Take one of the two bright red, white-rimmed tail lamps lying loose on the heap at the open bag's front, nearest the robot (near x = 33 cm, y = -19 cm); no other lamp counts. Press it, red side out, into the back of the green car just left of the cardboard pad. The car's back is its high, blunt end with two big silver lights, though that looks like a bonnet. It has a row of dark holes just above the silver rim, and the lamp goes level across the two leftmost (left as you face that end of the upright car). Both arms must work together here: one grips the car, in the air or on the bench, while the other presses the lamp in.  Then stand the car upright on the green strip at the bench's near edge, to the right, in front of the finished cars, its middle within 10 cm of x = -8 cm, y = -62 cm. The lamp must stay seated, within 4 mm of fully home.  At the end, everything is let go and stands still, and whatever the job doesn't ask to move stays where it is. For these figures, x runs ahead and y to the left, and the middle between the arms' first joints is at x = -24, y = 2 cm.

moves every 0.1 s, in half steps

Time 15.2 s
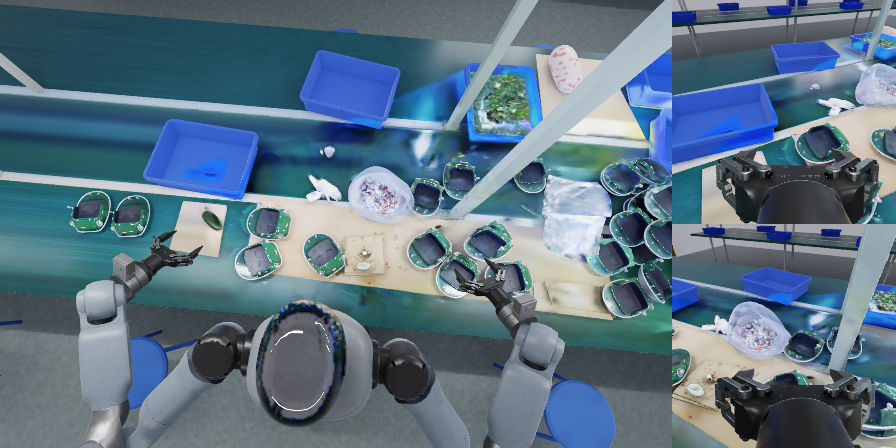C572 R605747294476557578596500529103e588720154 L384750314539559571588499453104e373717174

R491506511497492494460 L521506503500512502460
R483512524495484489460 L541512507498522502460
R469520540492474483460e565440536 L564524512497534504460e449446545
R464526547491468479460e577426549 L577528516497544506460e438440564
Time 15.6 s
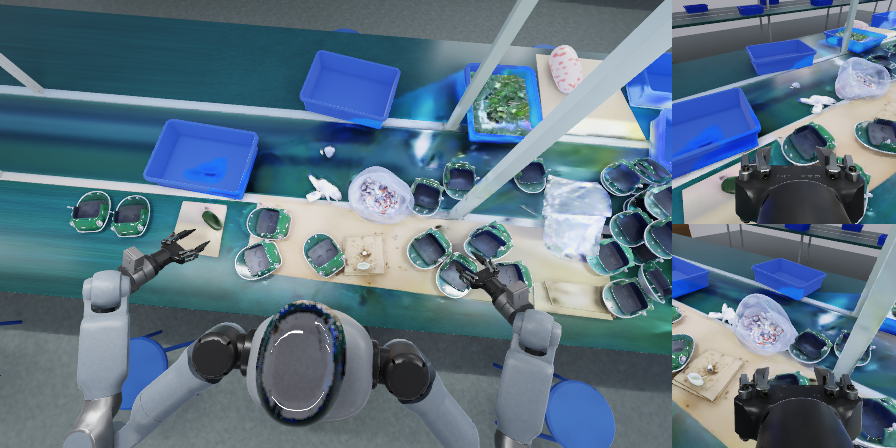C572 R601750300471562573590493542057e597714160 L395752316550560562577502436058e366712180

R456530554489464475460 L587536515495550507472
R459530558488462471472 L589536517497550506484
R455528560488460471487 L591534519497552506500
R457528560489460473500 L591534517495552507500
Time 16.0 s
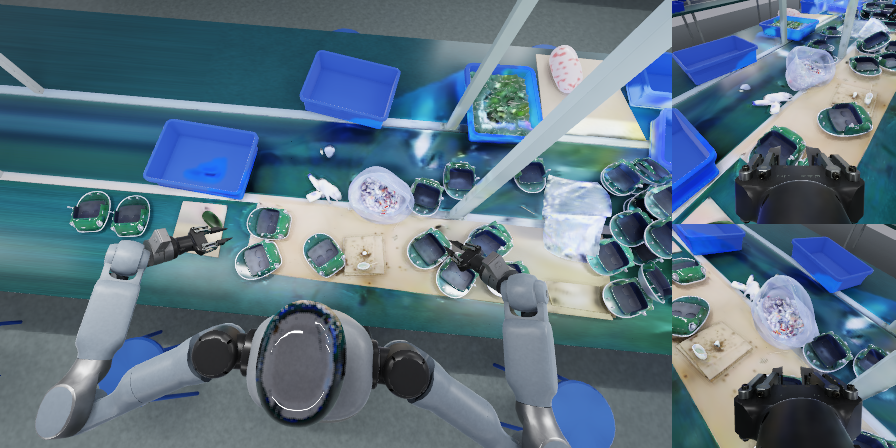C572 R592756311467574558573481566024e613704178 L414759320566564539548503412037e354705202

R457528560489460473500 L589534519495552507500
R459530562489462473500e554462624 L589534519497552506500
R458530562489462473500 L587534517497550508500
R457530560488460471500 L584536513497550508500
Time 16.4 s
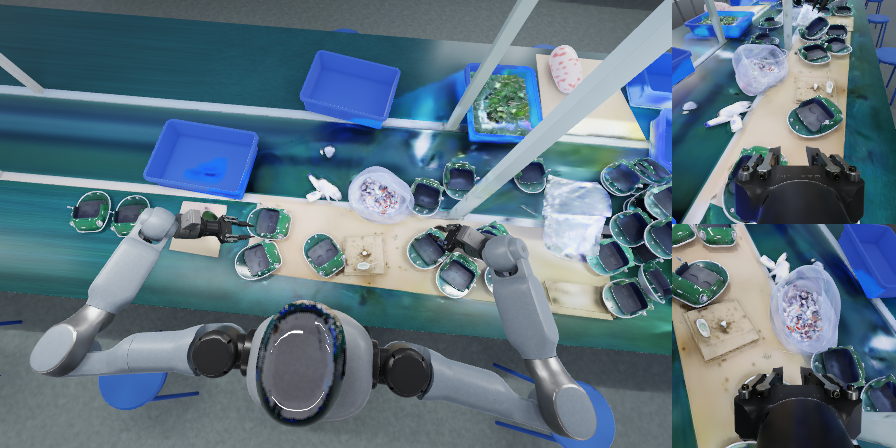C572 R583762324469585542546475585024e624697203 L434765323573568511512503401036e348699232

R457528560490460471500 L582536510499552510500
R459526562490462473500 L577536506502550514500
R459528562489462473500 L574534499504550516500
R460530564489462473500 L572534493504550518500
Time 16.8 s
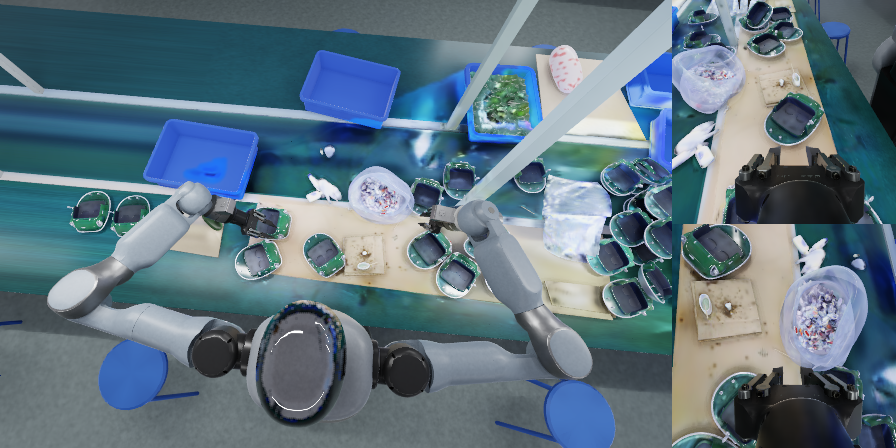C572 R575767336477593527515476596024e625694232 L450772323565575486474504403036e353694261

R458534564489462473500 L567534485507548519500
R460536566489462473500 L564532482508546519500
R459548572489464473500 L561532474511546521500
R459560576490466473500 L557532471513546523500
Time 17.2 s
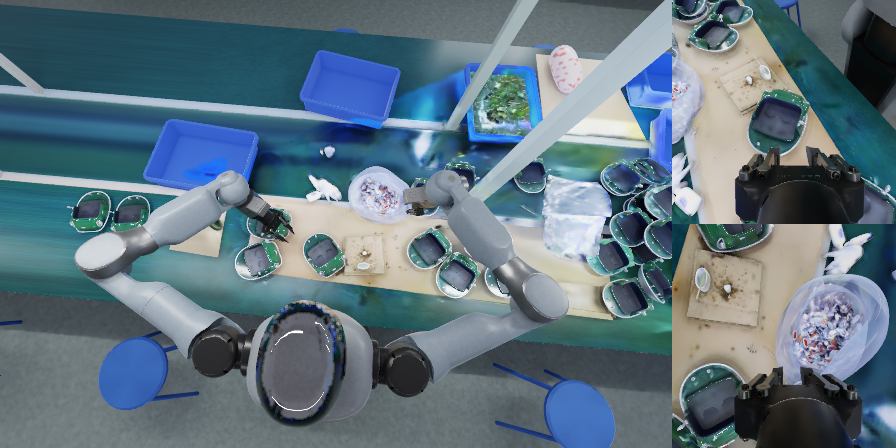C572 R567774348488598517487482598024e619691257 L462778321548584474447504415036e362691280

R466578567492476481500 L558532464513546523500
R475590560495486489500 L560536462515546524500
R490588546497496494500e458514562 L551544459517536524500
R490578536e465516545 L545550456517526522500
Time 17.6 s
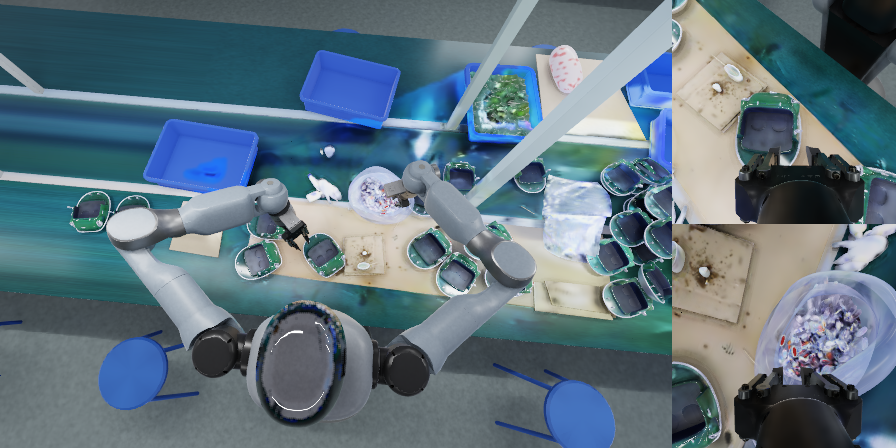C572 R560790360495599512473487596024e608693276 L473785314525593473424502435036e377687297

R497556525 L527544462514514514500
R498542516 L518536467511506509500
R501522508 L504522483505502505500e515494510
R500508502 L502508488e509492507
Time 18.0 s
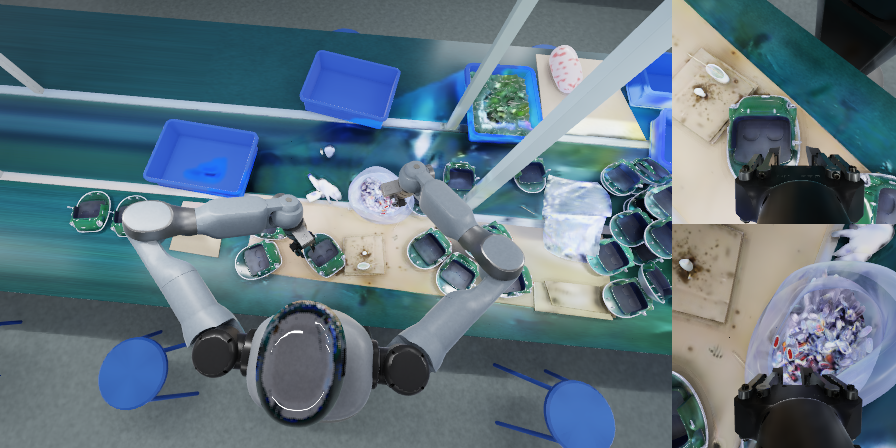C572 R559799364496599512474488596024e604696280 L477793308516597479420500440036e384687302

hold
hold
hold
R498512500500496500500 L507510493500498500500
R492522501500492500500 L514522484500496500500
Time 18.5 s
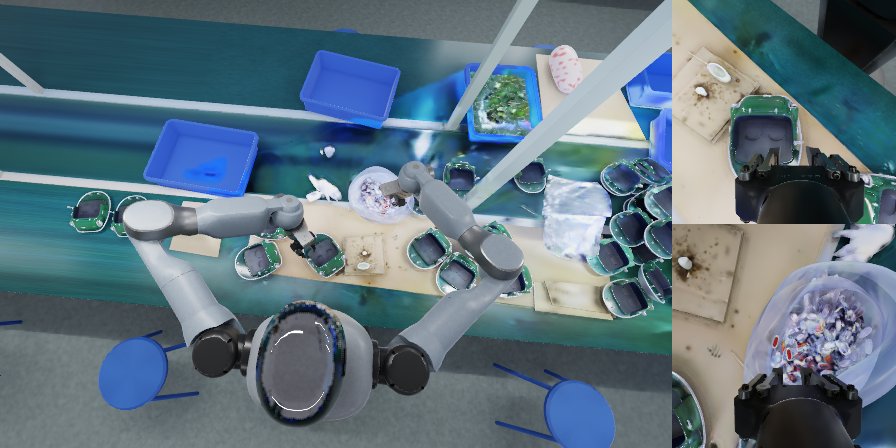C572 R559800364495599512472487595024e604697281 L478794308516597480421501439036e385687303

R488536498498490498500 L518540469500496500500
R484542498500488498500 L521550461498496500500
R488544498500490500500 L516554466
R494540497500492500500 L511554476
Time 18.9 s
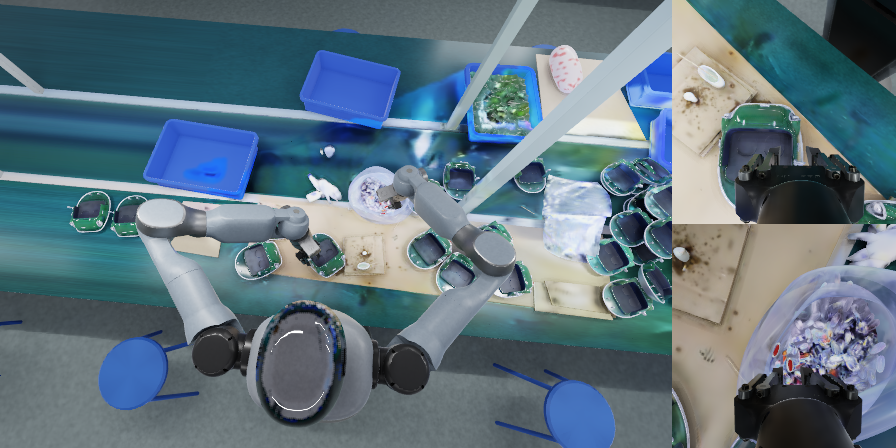C572 R556808364495599512465487593024e602700283 L482803302517597480422500438036e388692306

R498530500 L506542487
R498522500e489496511 L503532492
R500512500e491490509 L502516498
L498506498
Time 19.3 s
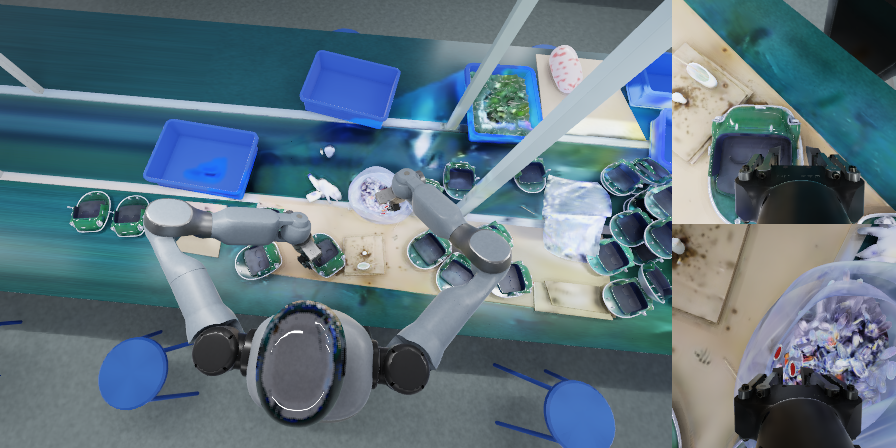C572 R556812364495599511464488592024e600700284 L483808301516596479422500438036e390695307

R500496502
hold
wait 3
R498506500498502500500
R496514502
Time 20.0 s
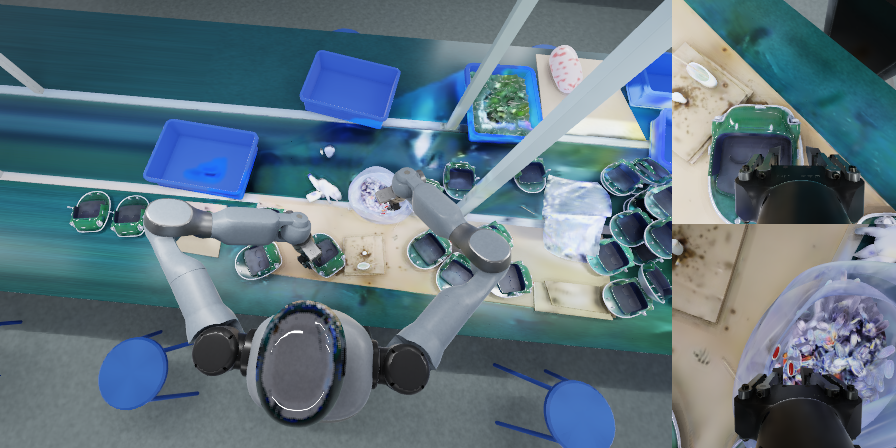C572 R555812365495599511464488593024e600700285 L483808301516597480422500438036e390695307

R498512500
R500506498
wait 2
R502504500
R502508498500502500500
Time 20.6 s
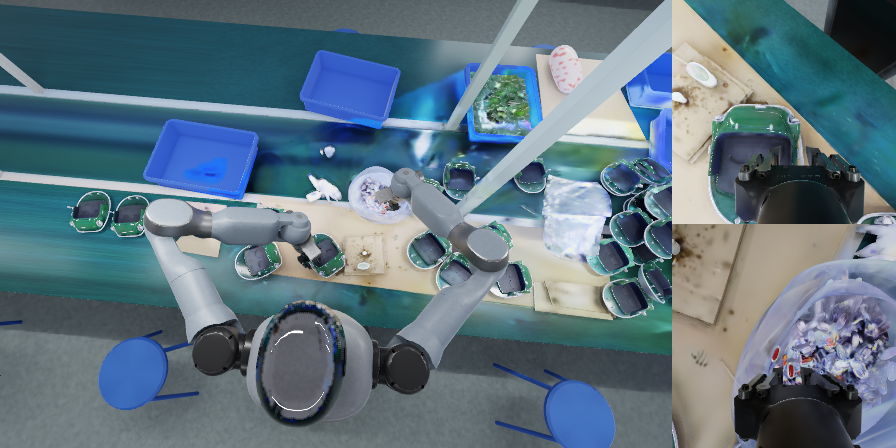C572 R555813365495599511465488593024e599700285 L483808301516597480422500438036e390695307

R502506498
hold
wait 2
R500502500
R498504500
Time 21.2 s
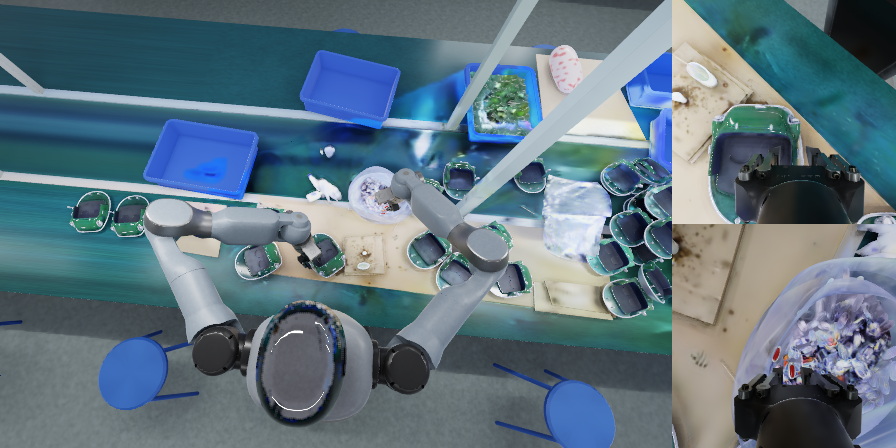C572 R555814364495599511465488593024e599701285 L483808301516597480422500438036e390695307

hold
hold
hold
hold
R500502502502500500477 L500502500500500500463
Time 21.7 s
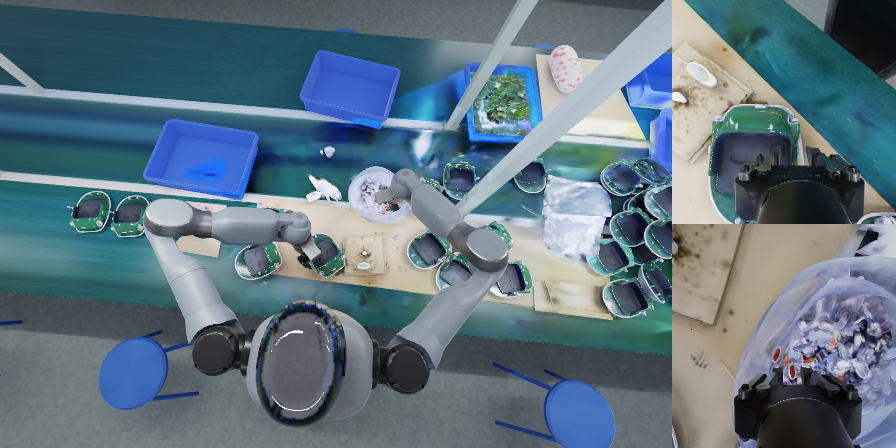C572 R555814364495599511465488593024e599701285 L483808301516597480422500438036e390695307

R500502502502500500477 L500502500500500500463
R500502498500500500486 L502502500500500498475
R502500500500500500491 L502500500502500498488
R502500500500500500491 L502500500502500500488
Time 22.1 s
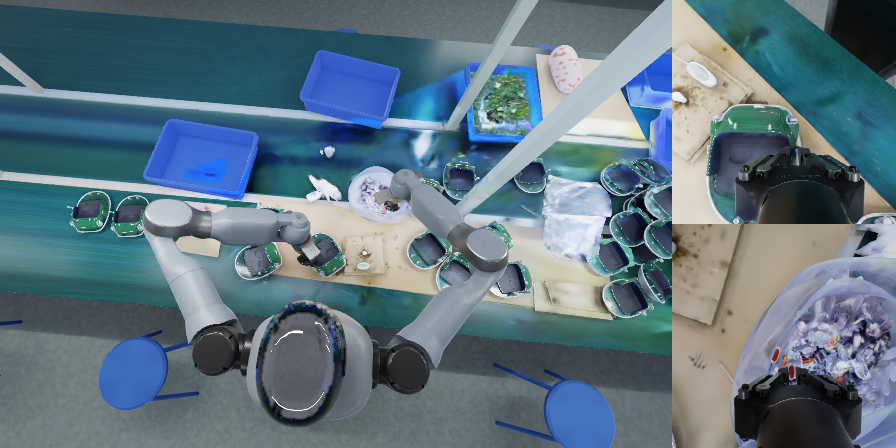C572 R555814365495599512465487593010e599701285 L483808301517597480422500437012e390695307

R502500500500500500491 L502500500500500500488
hold
hold
R499476492496504502491 L500490500
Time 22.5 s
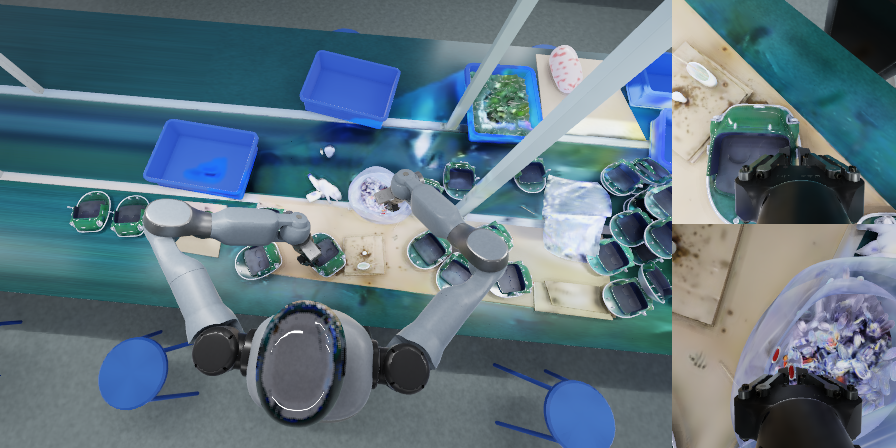C572 R555814364495599511466488593010e600700285 L483808301516597480422500437012e390695307

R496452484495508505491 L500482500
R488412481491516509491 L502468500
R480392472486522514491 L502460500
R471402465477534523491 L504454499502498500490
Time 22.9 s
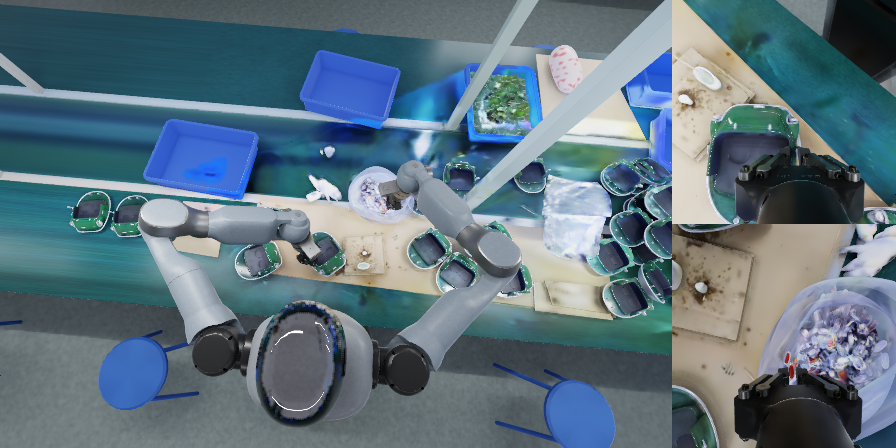C572 R553798357488599501480497598005e603696282 L483803301516597480422500437012e389692306

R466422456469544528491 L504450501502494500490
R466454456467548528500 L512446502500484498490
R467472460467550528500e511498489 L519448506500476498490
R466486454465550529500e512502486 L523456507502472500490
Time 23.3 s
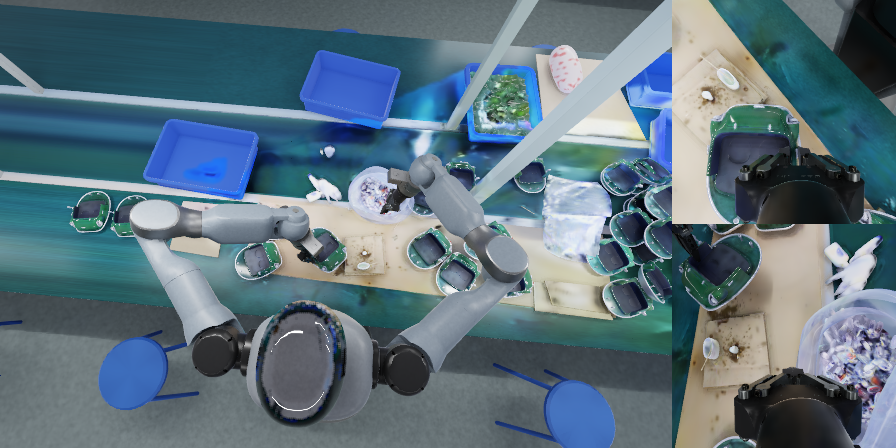C572 R544789347464592485513521597000e605695279 L485793302519597483432500427012e387689304

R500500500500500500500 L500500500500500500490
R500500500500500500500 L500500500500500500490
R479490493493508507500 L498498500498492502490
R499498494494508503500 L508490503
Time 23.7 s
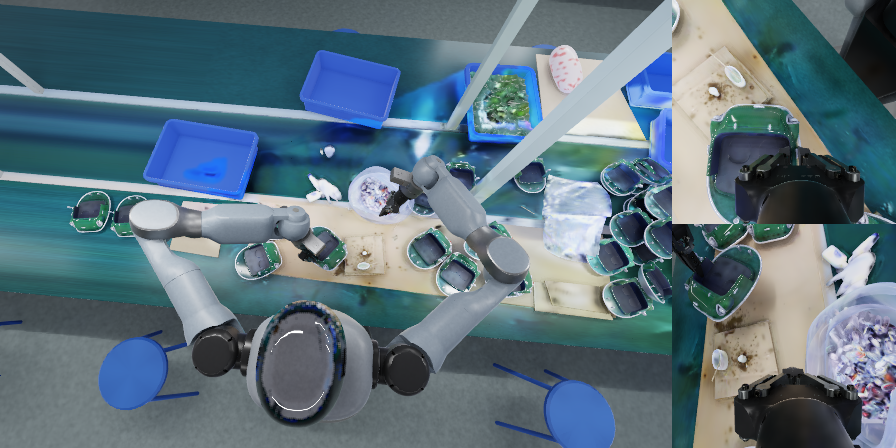C572 R544789345462591483516525596000e606695278 L485793303519597484434500425012e387689304

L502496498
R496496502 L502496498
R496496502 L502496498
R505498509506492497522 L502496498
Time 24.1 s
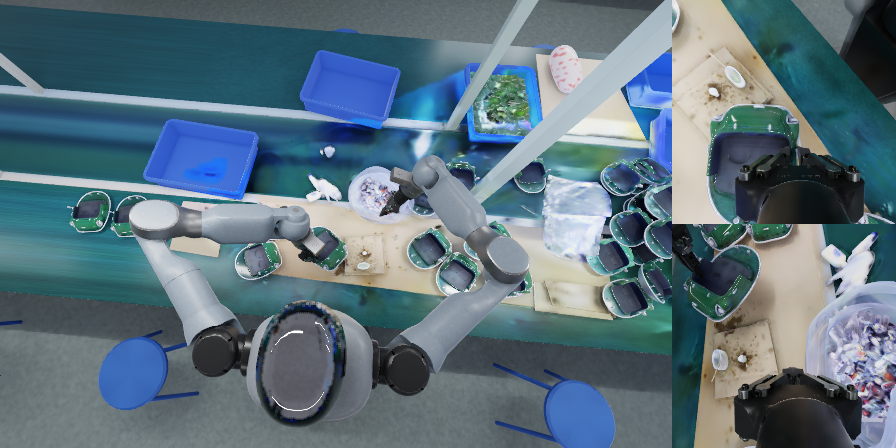C572 R544789346462591483516524596001e606694278 L485793303519597483434500425012e387689304

R512500517511486493522
R522500527517480488519
R528500533520474483506
R531500536522470481500e487464512
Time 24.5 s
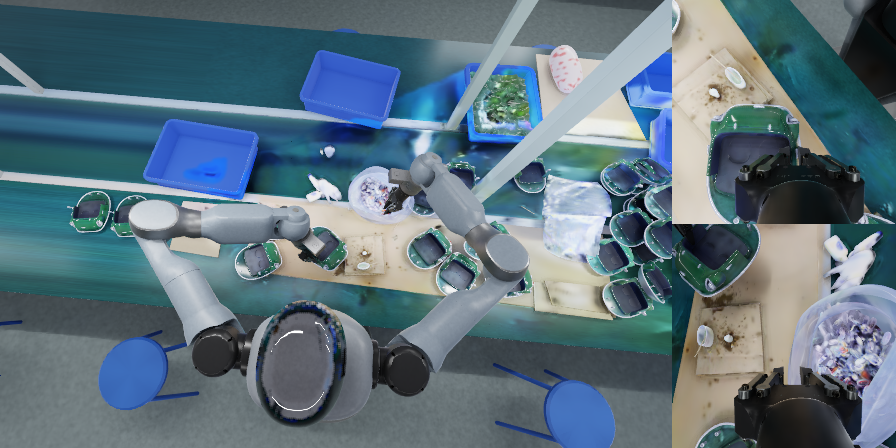C572 R550789351473596490502511599022e605692280 L485793302519597483434500425012e386689304

R531502538524468481500e489462509
R535502538526466481500
R535502536524468481500
R531508534524468481500
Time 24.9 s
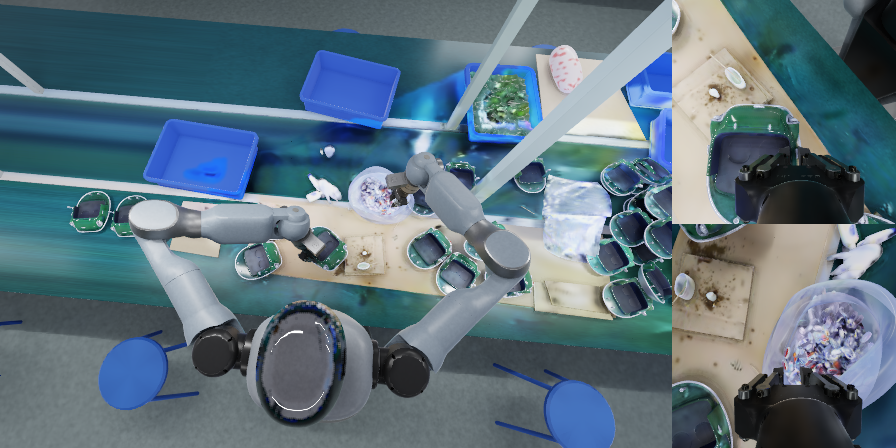C572 R557790360489599503479494598022e603687281 L485793302519597483434500425012e386689304

R529516537524468481500
R509534521515478488500
R491548509507490495500
R486546500
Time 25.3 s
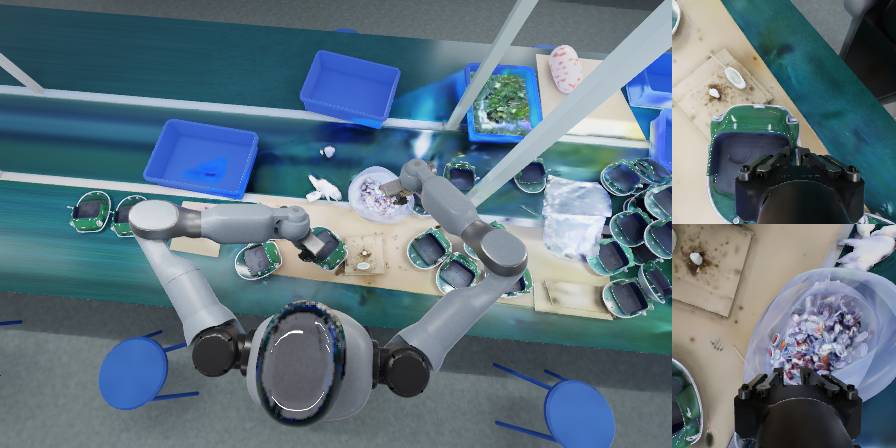C572 R559797364495599512466487593022e602687282 L485793302519597483434500425012e386689304

R489536495
R496516501
R498506500
hold
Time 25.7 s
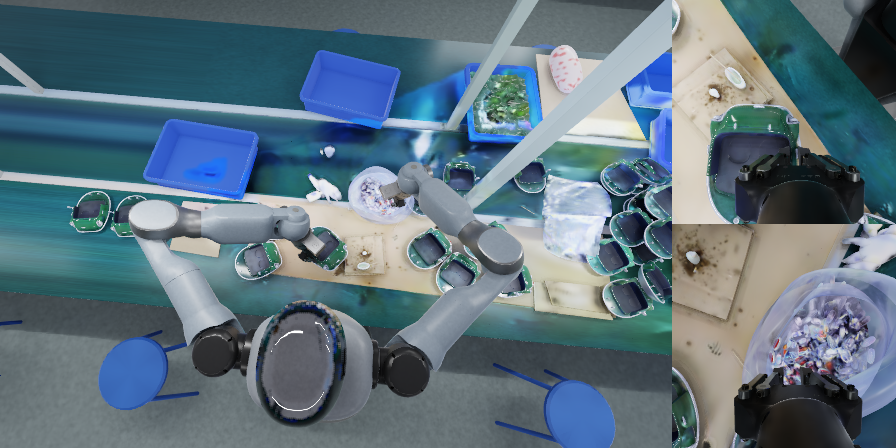C572 R558800364495599512465487593022e602689282 L485793302519597483434500425012e386689304

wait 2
R502508488500498498500
R503514475500494498500
R503526463502492500500
R503534459502492500500
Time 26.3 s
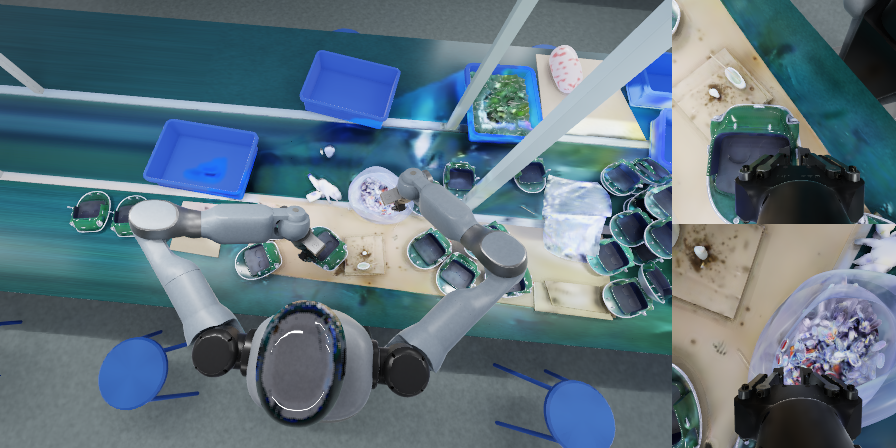C572 R559803360496599513462486591022e604690281 L485793302519597483434500425012e386689304

R500538468
R496536486
R500528500
R502526502
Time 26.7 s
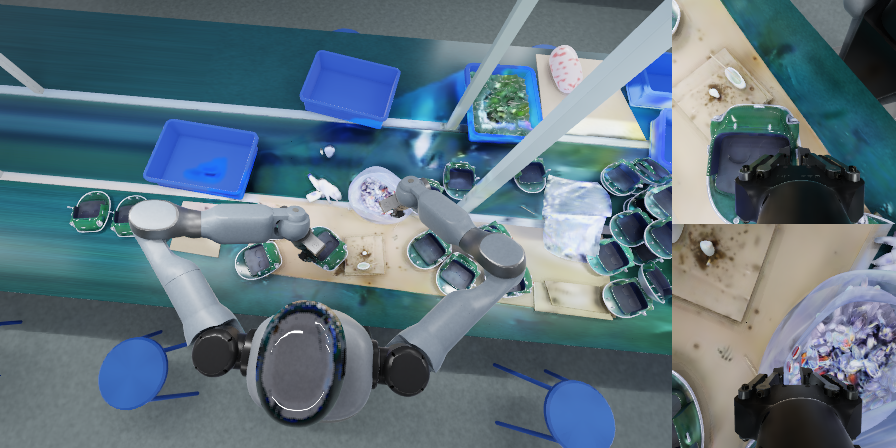C572 R558810357495599513461486591022e604692280 L485793302519597483434500425012e386689304

R500514502
R500506500
hold
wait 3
R500504498504498503492
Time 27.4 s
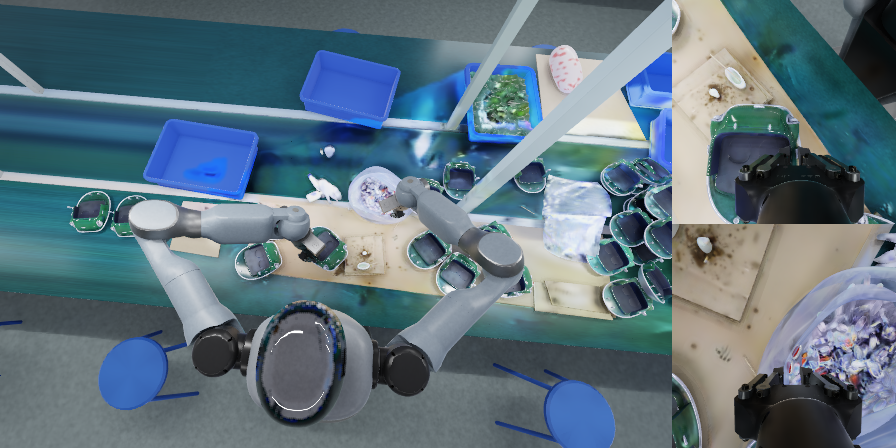C572 R558811358495599514460486591021e604693280 L485793302519597483434500425012e386689304

R502508498509496507492
R503512492507496507494
R501510492507496505500
R499506494
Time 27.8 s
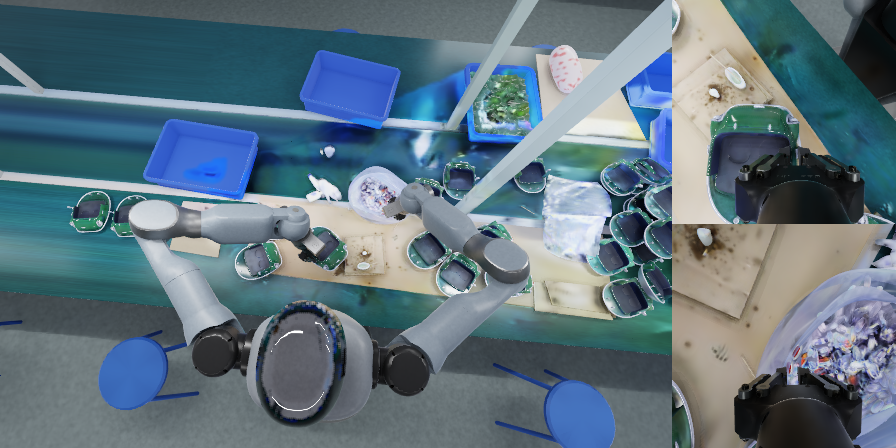C572 R559812357491598519459479589015e607694277 L485793302519597483434500425012e386689304

R501502494
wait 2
R498506500
R498510500498502500500
R498510500
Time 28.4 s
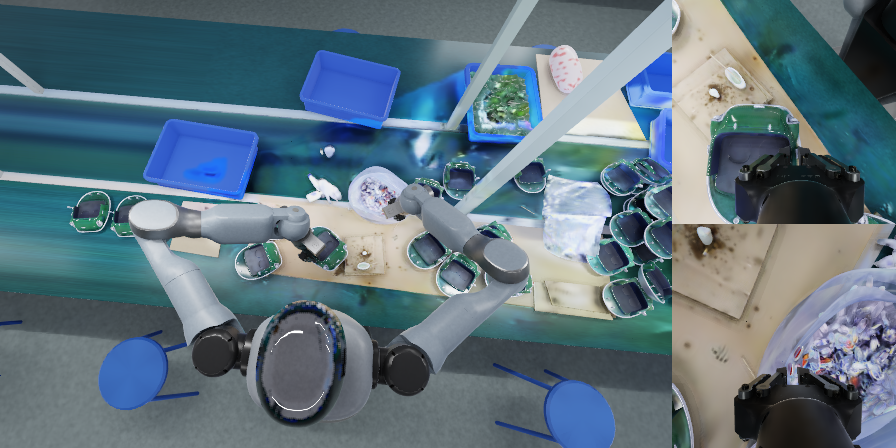C572 R558813357491598519459479589014e607694277 L485792302519597483434500425012e386689304

R500506498
R502504498
R502502498
R500502498
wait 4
R500502498
R500504500
hold
R498502502
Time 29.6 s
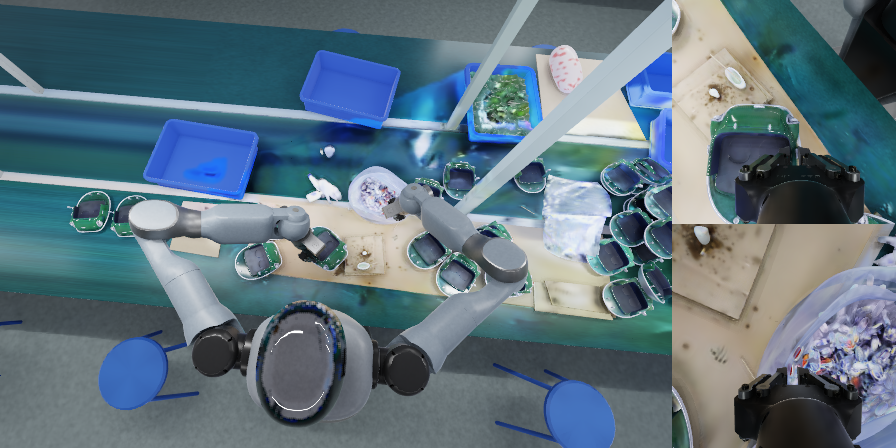C572 R558814357491598518459479589014e607695278 L485792302519597483434500425012e386689304

R498500502
R497500504
R497498506
R495496509
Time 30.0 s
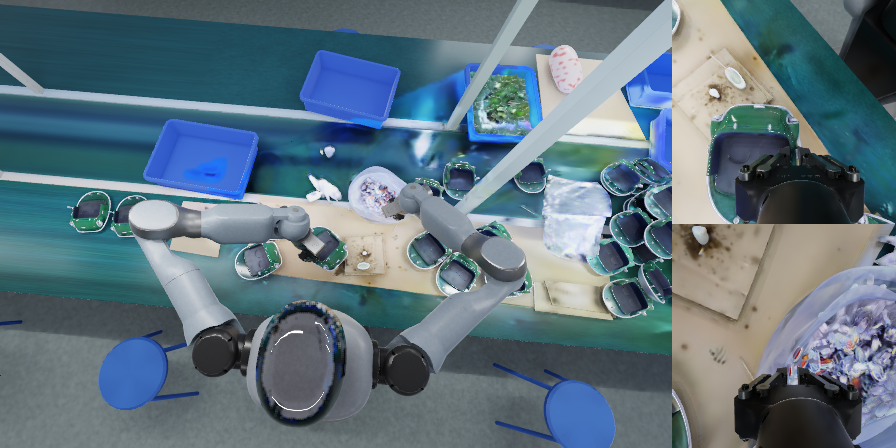C572 R558814358491598518460480589014e606695278 L485792302519597483434500425012e386689304

R497496506
R497496506
R497496506
R497496506
R497494506
R499496506
R499496504
R499496504
R501496504
R501496504
hold
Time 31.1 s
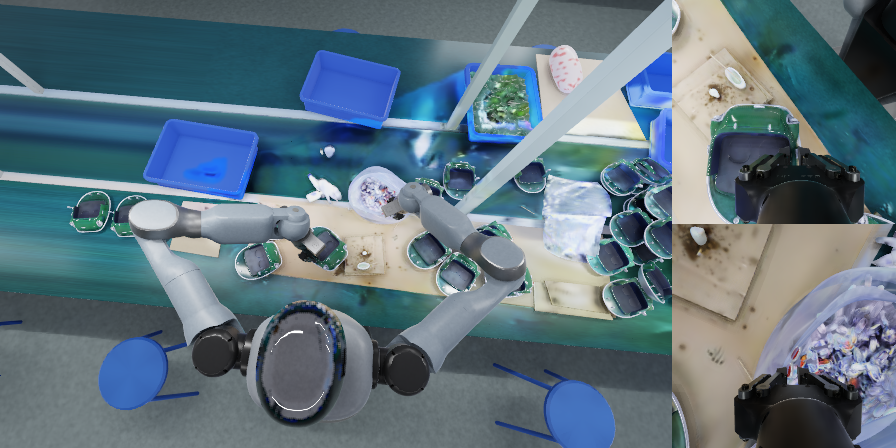C572 R558814358491598518459480589014e606695279 L485792302519597483434500425012e386689304

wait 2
R500500502
R500500502
R499500506496500499500
R499498508494500497500
R498498512494500497500
R498500512494500497500
